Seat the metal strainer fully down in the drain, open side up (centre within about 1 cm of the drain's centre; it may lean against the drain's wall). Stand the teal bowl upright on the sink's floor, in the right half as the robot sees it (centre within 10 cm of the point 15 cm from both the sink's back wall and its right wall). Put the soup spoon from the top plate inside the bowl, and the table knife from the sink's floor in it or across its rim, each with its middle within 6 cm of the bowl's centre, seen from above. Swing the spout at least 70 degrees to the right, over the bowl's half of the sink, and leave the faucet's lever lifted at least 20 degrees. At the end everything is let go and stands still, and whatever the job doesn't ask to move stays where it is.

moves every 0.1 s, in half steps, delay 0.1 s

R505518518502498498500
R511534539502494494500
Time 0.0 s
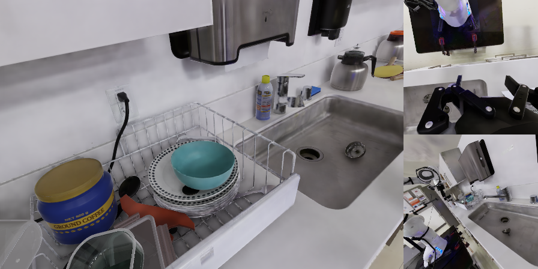C532 R610542330514597482412504452089e687468260

R521568576507488490491
R531594604509484487491
R535612623509482485488
R539620629507480484494
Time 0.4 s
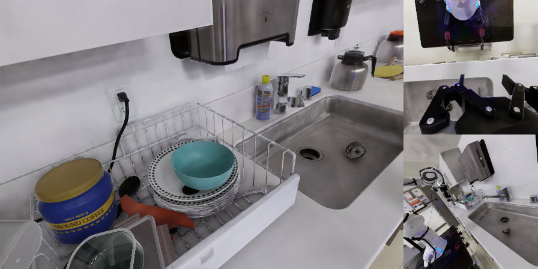C532 R613551339519597487415510448078e683467264

R537620633507478484490
R537618633507478484494
R535616633509478483491
R535616633509476483495
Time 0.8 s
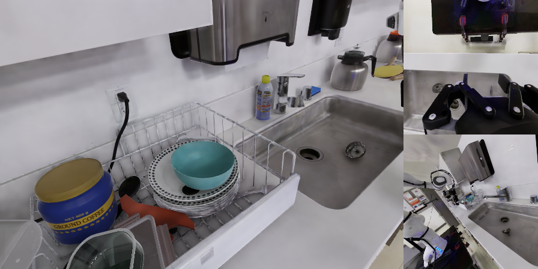C532 R619568358528596493421519442067e674464276

R535616633509476483489
R533616633507476482494
R530614637507478484489
R528614640507478484494
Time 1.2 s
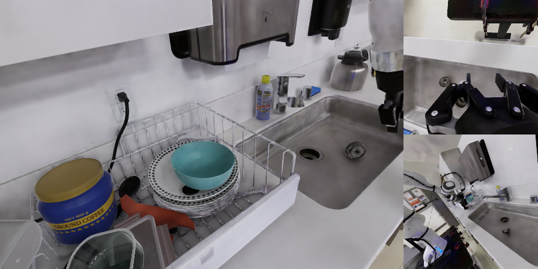C532 R625586376537593502430529435055e665465292

R528614644509478485490
R528616646509480483495
R526616646511480483490
R524618646511482483494
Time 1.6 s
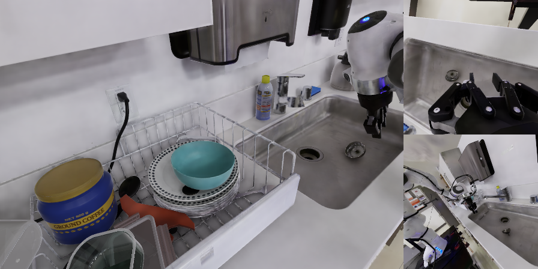C532 R631603394544589510441537429044e656471310

R524620646511482485490
R525620648513482485495
R530622647513484487491
R534626643511486487500
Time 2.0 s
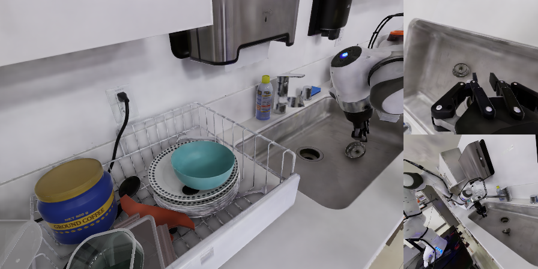C532 R636620413550585519451545425033e649482327

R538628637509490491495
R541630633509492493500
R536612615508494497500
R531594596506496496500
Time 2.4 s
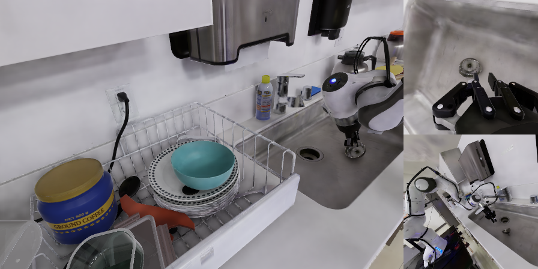C532 R644638429553582523457549424027e644497341

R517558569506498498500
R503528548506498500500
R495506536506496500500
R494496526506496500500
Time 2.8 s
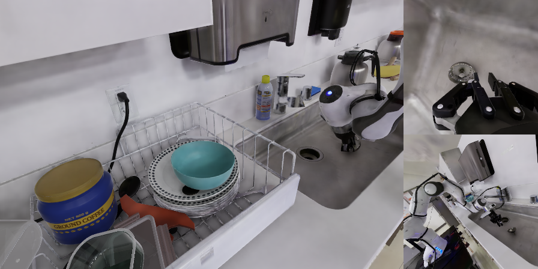C532 R647649436554581523458550424027e643508348

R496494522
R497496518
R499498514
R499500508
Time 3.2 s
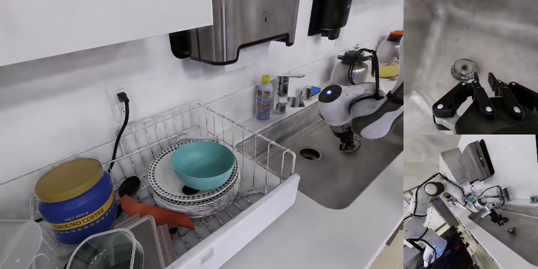C532 R647648438553581525459551424027e643508348

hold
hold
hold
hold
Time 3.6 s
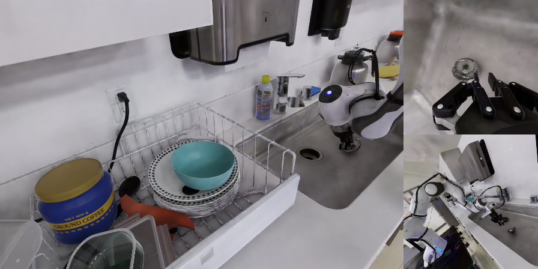C532 R647648439553581526459551425027e643509349

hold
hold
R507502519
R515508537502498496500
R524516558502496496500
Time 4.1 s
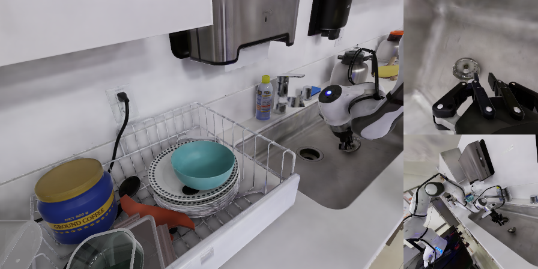C532 R647648440553580527459552425027e643510349

R531524570502494494500
R532530562500494496500
R530536550498494498500
R529538536
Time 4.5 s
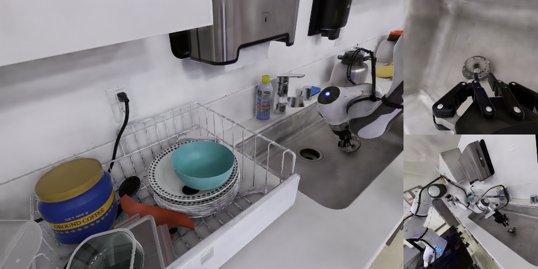C532 R651650448555578530461555427027e643515351

R530538526
R531538520
R531536516
R521526512
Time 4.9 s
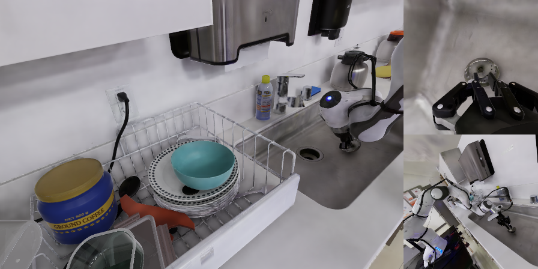C532 R655655452555578530462556426027e645520354

R513516509
R506506506
R502502506
R502500504496498500473
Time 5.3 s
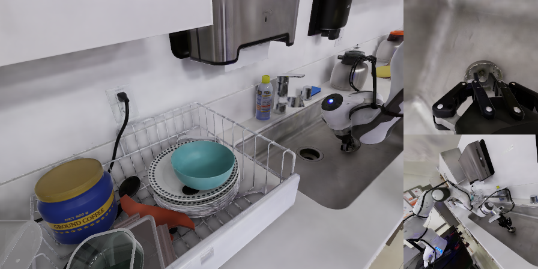C532 R657658453555578530462555426027e645523355

R502502500498500500473
R500504496498502502477
R498504494498502502485
R498504494498502502485
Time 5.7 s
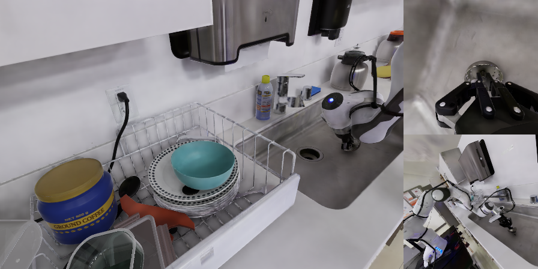C532 R658657454555578530463555425016e646523355

R498504494498502500485
R498484494497502510490
R497464492497502518490
R482452493493502538490
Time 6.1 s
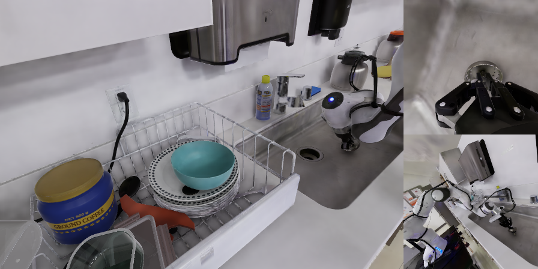C532 R657657454554579530462554425016e648522356

R473440488490502553490
R439446484490502559490
R409458479490502559490
R381474475488500557490
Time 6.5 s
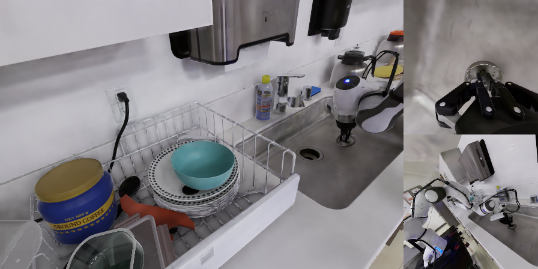C532 R652653457532591527450541424016e657517357

R364488472488500557490
R362494474488500557490
R365500480490500557490
R377512485490500553490
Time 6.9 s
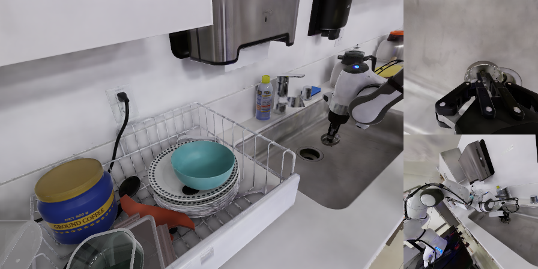C532 R632650455504598522441520422016e666516358

R384524490492500550490
R416542496495500536490
R444556500496500524490
R468548502499500514490
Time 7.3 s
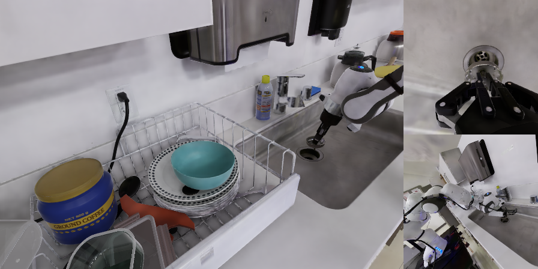C532 R617652454482597518438503422016e673521360

R478532500499500508490
R484516501
R488504499
R488500497
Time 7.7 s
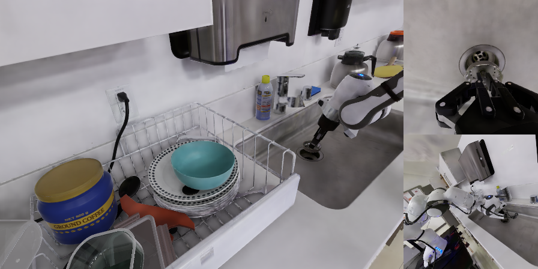C532 R615657454478596518438500422016e674527361

R490502495
R492502495
R494504496
R496504496
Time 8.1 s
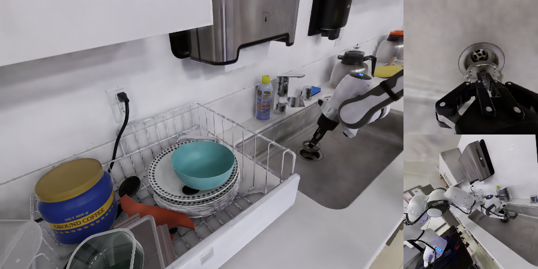C532 R614657454477596518438499422016e673527361

R498502496
hold
hold
R504500500
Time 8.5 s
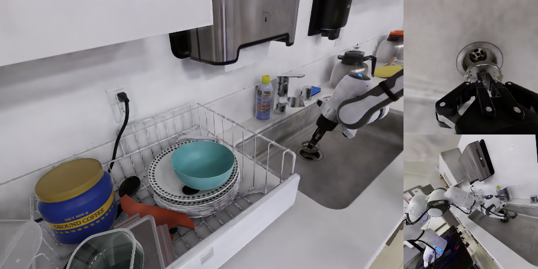C532 R613657454476596517438499422016e673527361

R504500500
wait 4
R502516500
R502534502
R502546502
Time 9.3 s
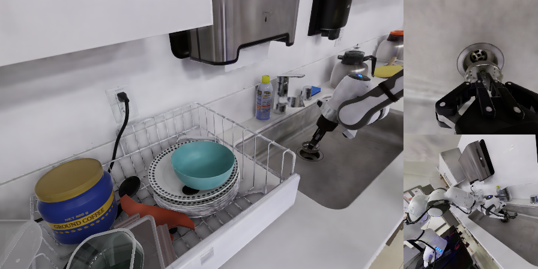C532 R614658454477596518438500421016e672528361

R498554506
R495554508
R495550510
R495548512
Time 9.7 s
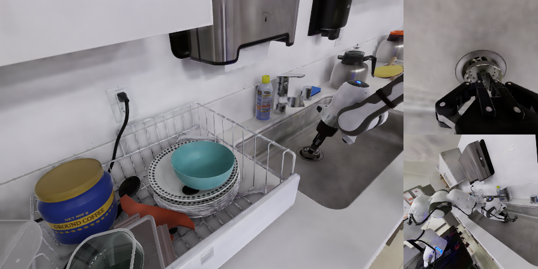C532 R614665453478596517438499422016e672532362

R495546512
R495546512
R495546512
R495536512
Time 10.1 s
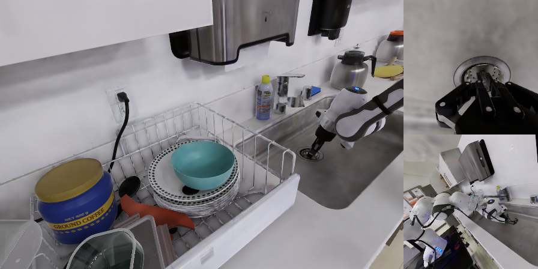C532 R614670453478596517438499422016e671536363

R495524512
R497514512
R497510508
R498510506
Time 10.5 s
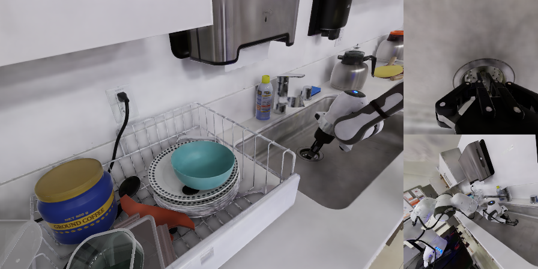C532 R614673453477596518438500422016e670539363

R498510504
R498510500
R498510498
R500510496
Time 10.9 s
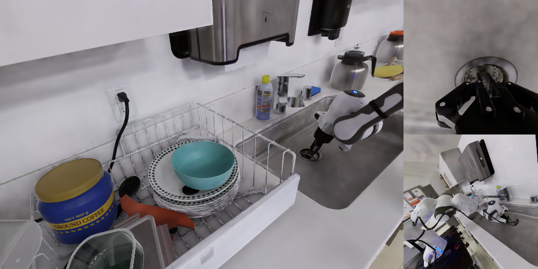C532 R614673455477596518438500422016e670540363

R500510496
R500508496498500500514
R500506496498500500513
R500506496498500500513
hold
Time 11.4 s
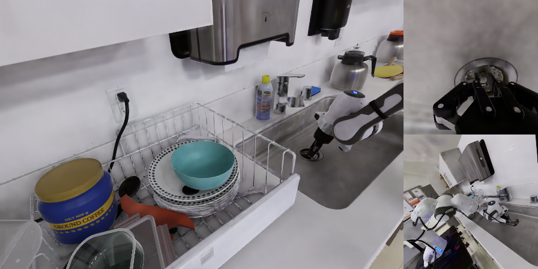C532 R614674454477596518438500422027e670540363

R502472498
R504444496
R509416489
R514394477
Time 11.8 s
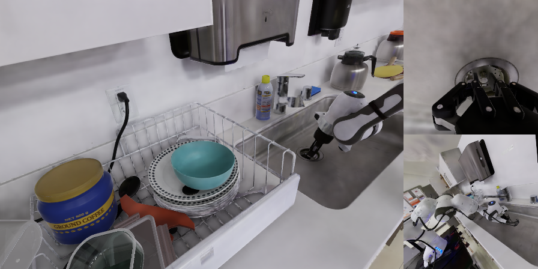C532 R614672455477595519438501422029e670539363

R522378441
R532368412494500500500
R541358375492502497500
R545350349492504499500
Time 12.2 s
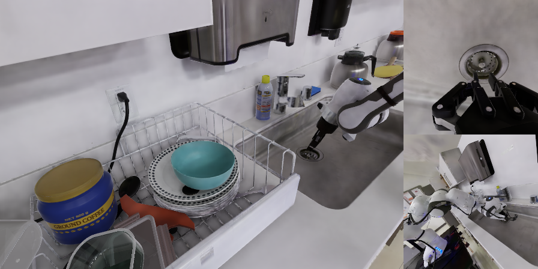C532 R614658454476595520439501421029e672527361

R534344328490516499500
R523340317488524499500
R499344313486542499500
R481346316482554499500
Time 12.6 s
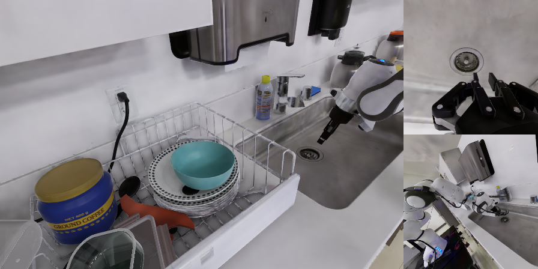C532 R615639438475595519434497425029e676504351

R465352323480566499505
R458358331480574497505
R458366337476578494507
R459370343476580494500
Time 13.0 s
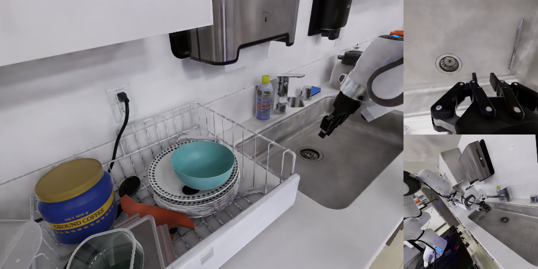C532 R605618419477596517414488450034e669484335

R463372349476582494500
R468376353478582494500
R470378355478584494505
R470380357478584494505
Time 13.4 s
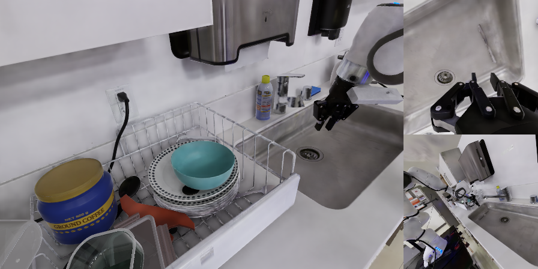C532 R592599401480597513402482488036e662472314

R460386361480580495506
R450394364482576493500
R431412373484566493500
R412428385486556493500
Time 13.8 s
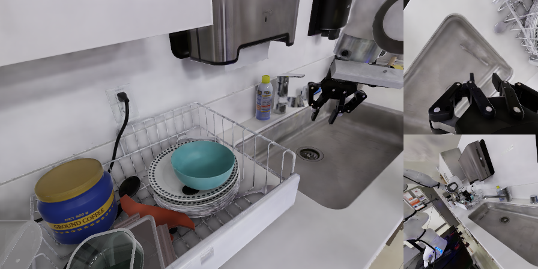C532 R579582382483598509405481526043e659466296

R391454404488542493500
R376474419490530493500
R364494436495520492500
R355510449495512492500
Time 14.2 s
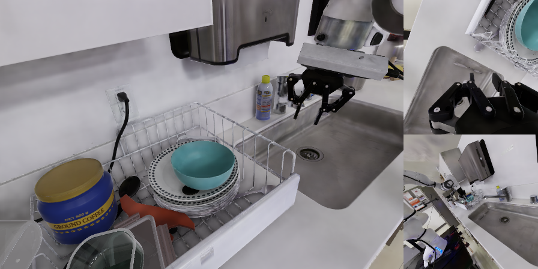C532 R559571366484598508412482543043e656466292

R347520457495510492500
R340522460494508494500
R342538465494508494500
R348554469497508492500
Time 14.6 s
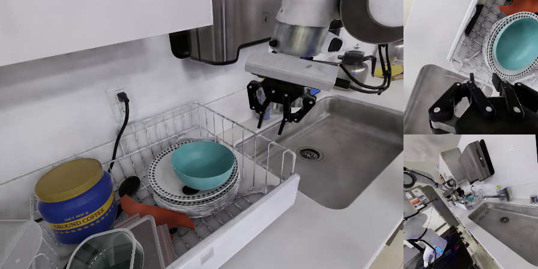C532 R534571357484598508412482545043e649471306

R385572482497508492500
R416582492499506492500
R457562507501506492500
R485536517503506492500
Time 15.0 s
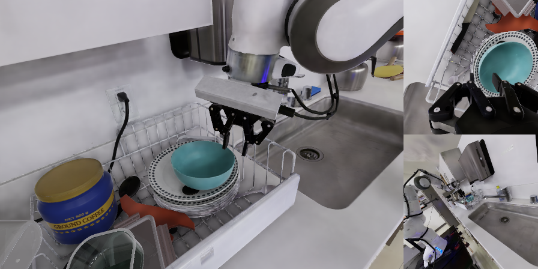C532 R515580351485599505412484546043e637481317

R501510518505508492500
R511498517507506492500
R515494513507506492500
R517496511509506493500
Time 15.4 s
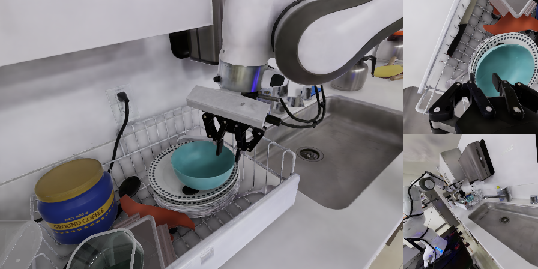C532 R513583352485599503413485546043e633485320

R515498509506504494500
R512500505504504496500
R510498503
R508498501
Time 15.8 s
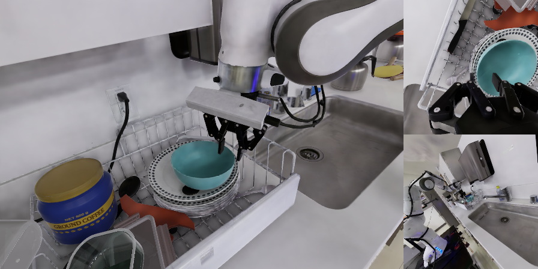C532 R514583353487599506413486548043e633485320

R506498500
R504498500
R504498500
R504500498
R504500498
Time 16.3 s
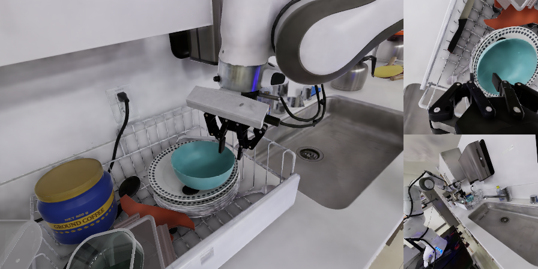C532 R514583353488599507414486548043e633485320

R504502498
R504502498
R504502498
hold
hold
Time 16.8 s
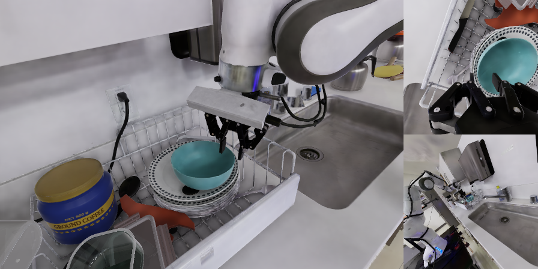C532 R515583353488599507414486548043e633485319

hold
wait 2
R502524502
R506548504
R502566506
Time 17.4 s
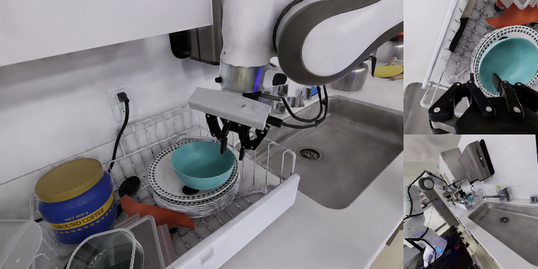C532 R516584353489599507413487548043e633485319

R493574508
R484576505500498504491
R478576504500498504491
R476556502500500504494
